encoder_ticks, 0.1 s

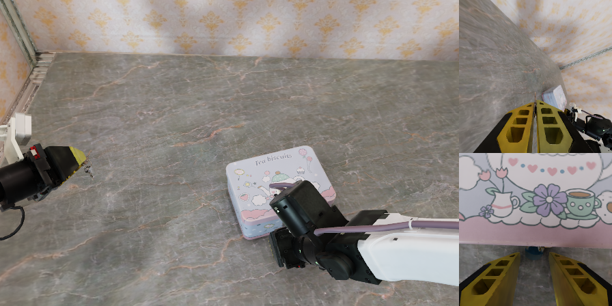R joints 48 86 35 -10 14 22, 243 -96 21, 49 19 -85, 38 -93 1, 39. L joints 24 64 26 3 53 -26, 305 277 149, 74 -58 -35, -12 -62 78, 1. Camera -98 -19 697, 62 6 -78, 7 -100 -2
2589,3028,2447,1938,2203,2297,39,2320,2781,2340,2085,2655,1751,1

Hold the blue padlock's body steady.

2619,3052,2453,1959,2271,2410,34,2320,2781,2340,2085,2655,1751,0
